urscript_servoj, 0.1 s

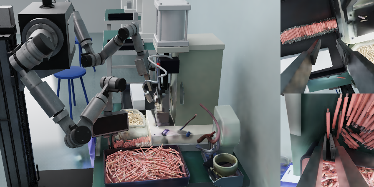R joints 127 -73 -133 -106 33 124 -59, 249 -261 14, 4 -15 -99, 95 31 -1, 6. L joints -116 -123 129 -91 17 117 -26, 451 89 166, 26 -7 -96, -23 -97 1, 30. Camera 272 -1525 841, 7 91 -40, 100 -8 0
servoj([2.2231, -1.2767, -2.3260, -1.8434, 0.5745, 2.1597, -1.0290]) # right
rq_move(238) # right
servoj([-2.0221, -2.1496, 2.2572, -1.5913, 0.2896, 2.0503, -0.4476]) # left
rq_move(172) # left

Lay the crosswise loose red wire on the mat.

rq_move(255) # right
rq_move(174) # left
